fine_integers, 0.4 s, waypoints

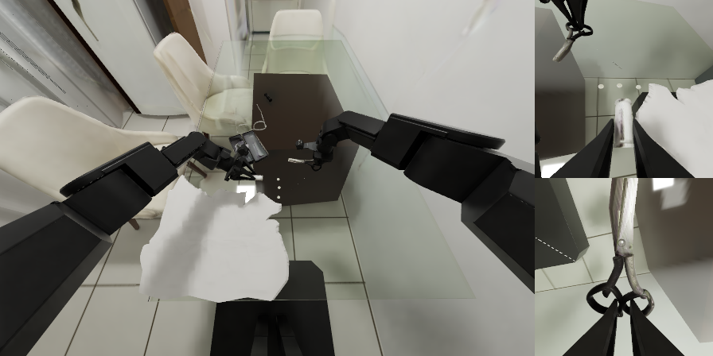R 632 -186 39, -1 -2 -100, 98 -20 -1, 14. L 543 81 74, -17 -83 -54, -98 9 16, 20. Base. Camera 220 25 609, 51 0 -86, 1 -100 0
63152,-18587,3858,24253,19842,-378,1354,54288,8136,7414,15632,-15782,6790,2012,0,0,0

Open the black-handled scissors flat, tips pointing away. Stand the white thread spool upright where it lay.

63701,-18648,4673,24276,19839,-53,0,54378,8804,7605,15685,-15821,6838,784,0,0,3
